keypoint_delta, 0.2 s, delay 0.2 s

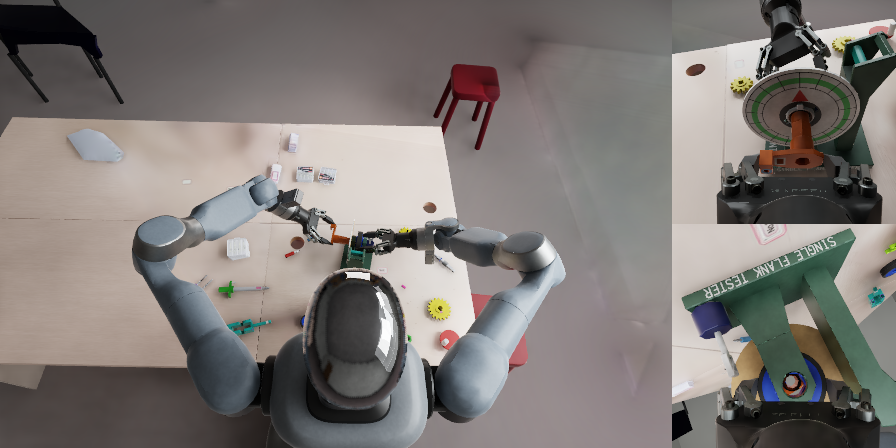R 90 1133 617, -97 25 7, -17 -42 -89, 72. L 3 1128 644, 71 70 -8, -19 8 -98, 68. Camera 1247, 1 85 52, 100 -1 0

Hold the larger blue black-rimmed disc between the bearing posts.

R500499499493482463507517537 L502499499508497541493503460
